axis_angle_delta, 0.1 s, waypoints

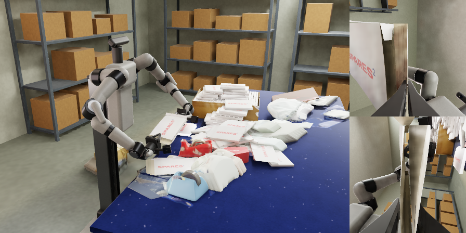R 296 -148 203, 9 96 25, 3 25 -97, 17. L 327 50 263, 1 -88 47, 5 47 88, 2. Camera 896 -1603 891, -31 89 -34, 94 33 0

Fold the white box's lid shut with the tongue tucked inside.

right position: 0.0 0.1 -0.1; rotation: -0.04 0.17 -0.98 0.5; gripper: 1.3
left position: 0.1 0.3 0.0; rotation: 1.00 -0.09 -0.04 2.2; gripper: 3.6
